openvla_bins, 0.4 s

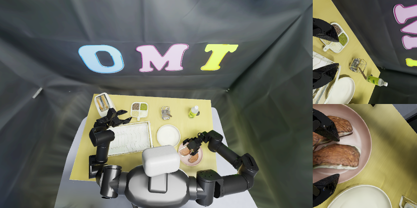R 259 395 1289, -36 60 71, -55 -75 36, 83. L -210 83 1146, 63 -22 74, 64 70 -33, 55. Camera 1357, 0 -43 -90

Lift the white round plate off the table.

128 128 128 128 128 128 230 128 128 128 128 128 128 152
